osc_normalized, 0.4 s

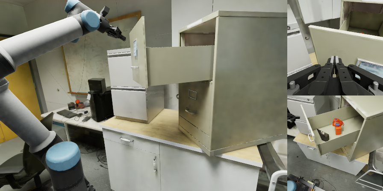R 448 13 707, 80 -37 -47, -42 -91 1, 1. Camera -228 -553 563, 81 53 -23, 54 -84 -6

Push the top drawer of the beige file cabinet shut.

[0.016, -0.015, -0.002, 0.000, 0.000, 0.000, 1.00]
